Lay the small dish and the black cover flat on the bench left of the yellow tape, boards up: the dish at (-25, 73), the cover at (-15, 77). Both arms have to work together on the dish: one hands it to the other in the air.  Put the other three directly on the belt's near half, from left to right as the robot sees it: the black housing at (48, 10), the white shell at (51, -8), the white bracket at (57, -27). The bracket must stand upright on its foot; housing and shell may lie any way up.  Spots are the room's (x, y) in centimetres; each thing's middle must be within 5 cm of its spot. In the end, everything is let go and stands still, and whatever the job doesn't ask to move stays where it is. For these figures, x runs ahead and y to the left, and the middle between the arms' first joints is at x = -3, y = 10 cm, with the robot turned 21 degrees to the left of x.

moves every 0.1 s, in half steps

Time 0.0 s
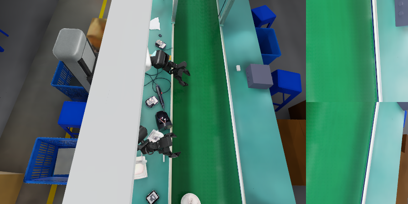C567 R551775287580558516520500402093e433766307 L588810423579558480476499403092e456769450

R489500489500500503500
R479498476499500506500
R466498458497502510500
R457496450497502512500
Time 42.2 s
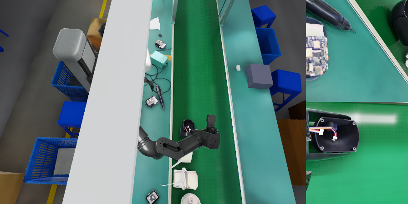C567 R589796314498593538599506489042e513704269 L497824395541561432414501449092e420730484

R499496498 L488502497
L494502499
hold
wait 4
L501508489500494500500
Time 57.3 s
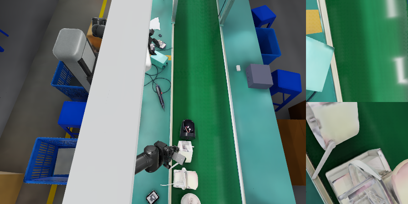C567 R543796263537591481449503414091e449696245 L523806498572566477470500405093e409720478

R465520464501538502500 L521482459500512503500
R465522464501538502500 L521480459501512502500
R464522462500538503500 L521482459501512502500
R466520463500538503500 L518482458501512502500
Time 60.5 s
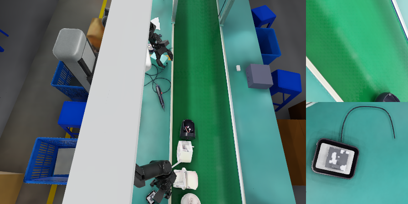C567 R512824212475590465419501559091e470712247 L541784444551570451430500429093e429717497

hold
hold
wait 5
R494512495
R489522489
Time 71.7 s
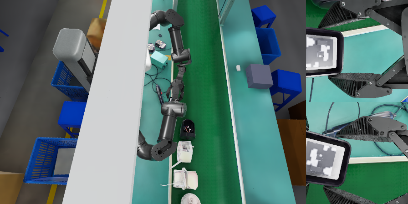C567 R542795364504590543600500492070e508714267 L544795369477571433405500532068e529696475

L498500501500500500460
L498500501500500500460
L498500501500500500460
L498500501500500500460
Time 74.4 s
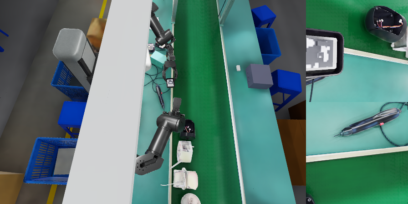C567 R543786343508588547599499484093e489705252 L541798416505565424400500493065e483702506

R497506470503506500500 L481504567494472499490
R496508468501506502500 L480504566494472499490
R497504470503504500500 L481504567494474499490
R497504472 L480504566496474501490
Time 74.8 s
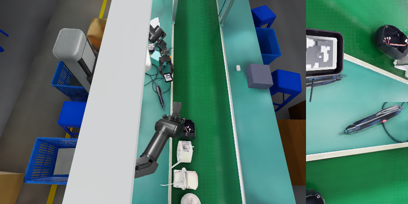C567 R543786338510587548598499481093e483704249 L537799427518562424403500477065e463707508

R497506477501504502500 L481504567497474500490
R497506482 L478504570499474498490
R497506480501504502500 L478504570498474497490e409510476
R497504480 L475504569497474500490e417508473
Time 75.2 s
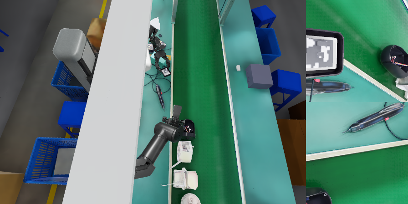C567 R543787334511587549598500479093e479703248 L533799441532561427408501460065e444709505

R497504480 L476506571497472500490
R498504481500504500500 L475506569499474498490
R497506480 L473508571500474500490
R497504482503504500500 L473506571500474500490
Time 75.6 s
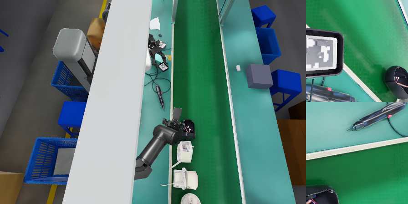C567 R543787330512586549597499476093e475702247 L527801456546559434418500443065e429709499

R497504482 L472504572500474500490
R498506481 L472506572500474500490
R498504484 L471506570502474499490
R497504492 L468506570502472499490e452500464
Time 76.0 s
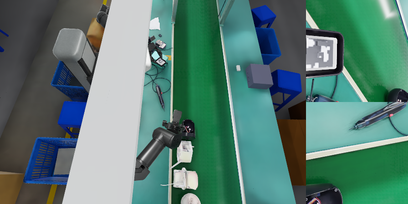C567 R543787327513586550597500476093e473702246 L522802468556559442428500430065e421708494

R498504497 L468506570500472500490e455502464
L468506570500474500490
L469504569502474499490
L465504567501474502490
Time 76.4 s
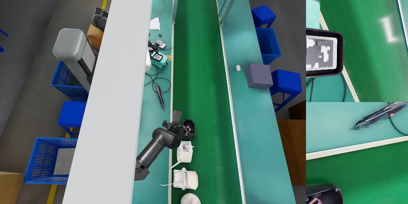C567 R543788326513586549597500475093e472702246 L515803483567559455444500417065e413708487

L464506568501474502490
L464504568502474503490
L461504568502474503490
L459506569502474503490e475502471
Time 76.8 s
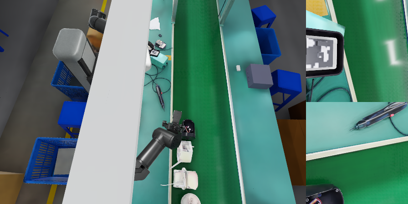C567 R543788326512586549597500475093e472702246 L507804496573561468460500408065e408707482

L458506567502474503490e477504470
L460504566501474502490
L461504565502474503490
L460506566502474503490
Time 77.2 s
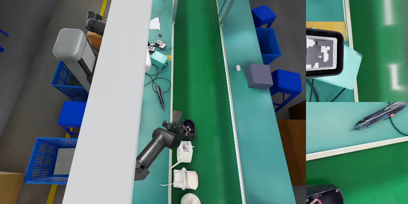C567 R543788326512586549597500475093e472702246 L499805508576563482477500403065e404707476

L457504563502476503490
L453506566502474506490
L453504564502474506490
L452504562502476506490
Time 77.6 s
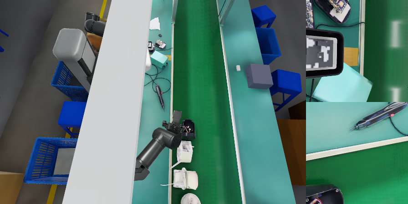C567 R543788326512586549597500475093e472702246 L492807519576565494493500400065e402706474

L452506562502476506490
L452510562502474506490
L452514559500476507490
L457526556499478506490
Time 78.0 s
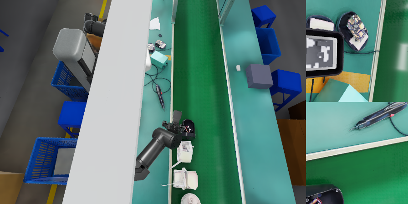C567 R543788326512586549597500475093e472702246 L481810532572569509512500401065e401707472

L463534554501478504490
L469550542500482503490
L474558532500486503490
L483564523500490503490
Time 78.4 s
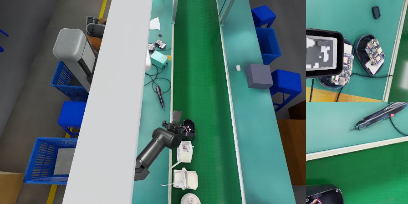C567 R543788326512586549597500475093e472702246 L475820540569570517524500403065e403714472

L491564517501494502490
L497542510
L501536504
L501538504
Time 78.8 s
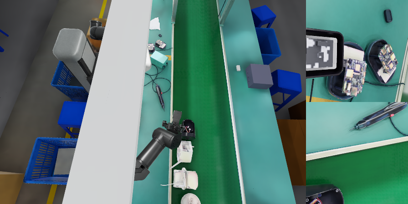C567 R543788326512586549597500475093e472702246 L474829541568571519526501403065e406722473

L500540503
L501522504
L502516503
L502518503
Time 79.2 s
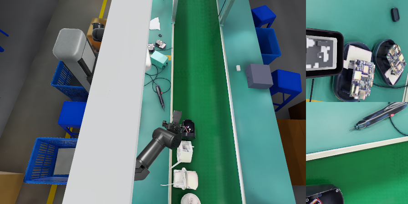C567 R543788326512586549597500475093e472702246 L473835541568571519526501403065e409727473

L501520502
L501512502
L501510502
L502508503
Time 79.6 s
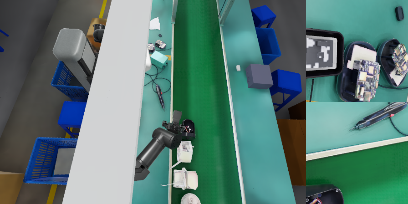C567 R543788326512586549597500475093e472702246 L473838541568571519526501403065e410729473

L502510503
L502506503
L501508502
L501508502
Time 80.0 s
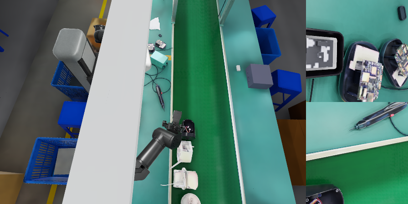C567 R543788326512586549597500475093e472702246 L473840541568571519526501403065e411731473

L501504502
hold
hold
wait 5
L500500500500498500514
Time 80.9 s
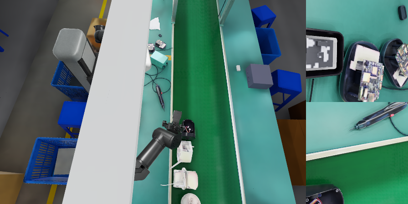C567 R543788326512586549597500475093e472702246 L474840542568571519526501403065e412731473

L500500500500498500514
L499500498498500501512
L497502500498500501506
L489478499
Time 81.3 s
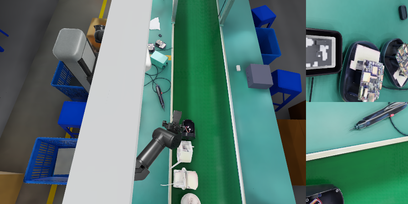C567 R543788326512586549597500475093e472702246 L474839541568571518526500403078e411730473

L479454496
L464426492
L460408490
L465414494
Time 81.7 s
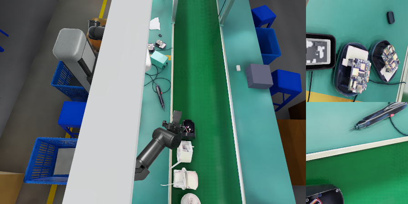C567 R543788326512586549597500475093e472702246 L468824540568571519526500403078e403718471

L474428495
L486460495
L493486498
hold
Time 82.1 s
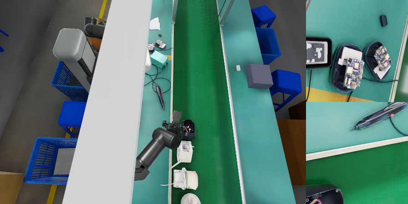C567 R543788326512586549597500475093e472702246 L466817539568571519526501403078e400711469

hold
hold
hold
hold
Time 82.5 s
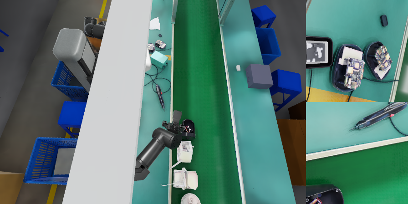C567 R543788326512586549597500475093e472702246 L465817539568571519526500403078e400711469

hold
hold
hold
hold
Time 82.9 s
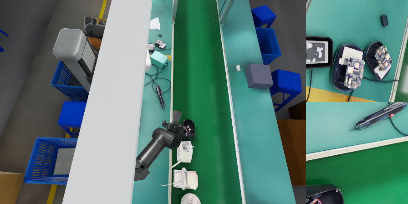C567 R543788326512586549597500475093e472702246 L465817539568571519526500403078e400711469

hold
hold
hold
hold
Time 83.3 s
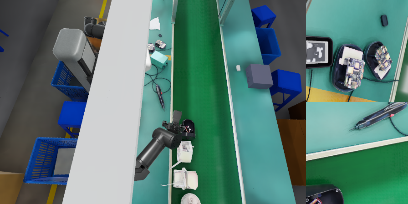C567 R543788326512586549597500475093e472702246 L465817539568571519526500403078e400711469

done
